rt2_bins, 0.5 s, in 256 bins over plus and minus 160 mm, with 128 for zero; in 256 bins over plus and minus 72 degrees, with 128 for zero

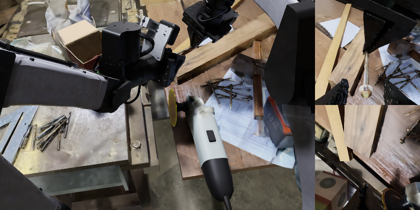R 468 -10 152, 19 29 -94, -60 -72 -34, 4. L 403 37 164, 78 -53 -33, -56 -83 1, 40. Camera -83 0 567, 63 12 -77, 11 -99 -6

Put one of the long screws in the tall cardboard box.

0 128 128 128 128 128 128 193 128 128 128 128 128 128 255
